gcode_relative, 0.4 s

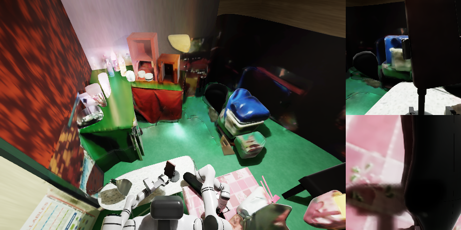R 143 -391 49, -14 -8 -99, 61 -79 -3, 41. L 379 19 121, 63 -72 -27, -76 -65 -5, 55. Camera -83 -48 1335, 71 0 -71, -1 -100 -1

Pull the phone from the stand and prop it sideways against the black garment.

T1 G91 G1 X4.1 Y2.1 Z25.2 A0.0 B0.0 C0.0 S42.0
T2 G91 G1 X3.3 Y-4.5 Z-2.5 A-0.1 B0.1 C-0.1 S49.0
